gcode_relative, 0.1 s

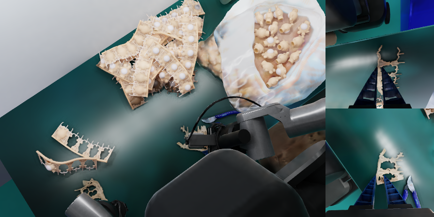R 188 -193 14, 20 29 -94, 83 -56 0, 22. L 202 164 16, 1 0 -100, 16 99 0, 10. Camera 139 7 1182, 19 -14 -97, -58 -81 0

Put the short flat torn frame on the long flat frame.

T1 G91 G1 X0.0 Y0.0 Z0.0 A0.0 B0.0 C0.0 S0.0
T2 G91 G1 X0.5 Y-1.4 Z10.4 A-0.1 B0.0 C0.4 S0.0
